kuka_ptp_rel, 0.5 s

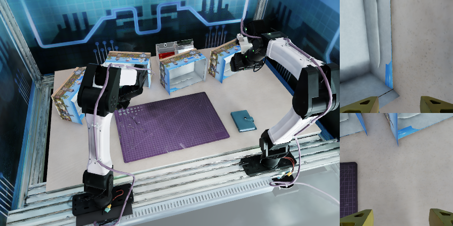R joints 0 74 67 -47 0 0, 338 -305 200, 57 -1 -82, -1 -100 0, 43. L joints -27 113 76 -45 -50 8, 396 245 81, 42 65 -63, -33 -54 -77, 33. Camera -438 176 856, 67 -16 -73, -24 -97 -1

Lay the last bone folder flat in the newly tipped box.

R: GRIP(44.4)
L: PTP_REL {A1 -0.13, A2 0.16, A3 0.05, A4 -0.12, A5 0.11, A6 -0.19}
L: GRIP(34.1)
